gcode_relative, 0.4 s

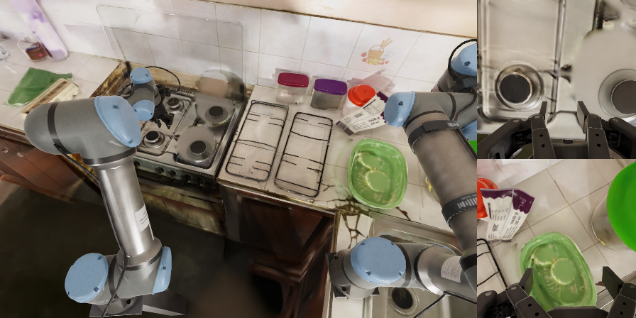R 379 -622 316, 23 -27 -94, -76 -65 0, 87. L 685 308 27, 8 -2 -100, -26 -96 0, 41. Camera -139 -22 956, 55 -1 -83, -5 -100 -2

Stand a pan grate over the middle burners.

T1 G91 G1 X0.0 Y0.0 Z0.0 A0.0 B0.0 C0.0 S87.6
T2 G91 G1 X0.3 Y-66.0 Z16.0 A0.5 B0.5 C-14.7 S39.5
